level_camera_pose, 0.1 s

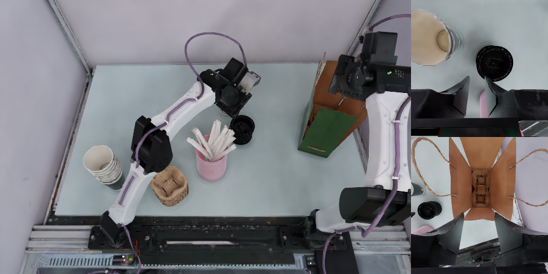R 378 624 508, 21 73 65, 95 1 -31, 60. L 76 819 580, 37 86 35, 68 0 -73, 30. Camera 957, -2 86 50, 100 3 0
R594656377521573565595501469060 L519705395537586535568500427030

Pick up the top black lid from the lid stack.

R594651371525569568594499467060 L519706395536586535569500427031
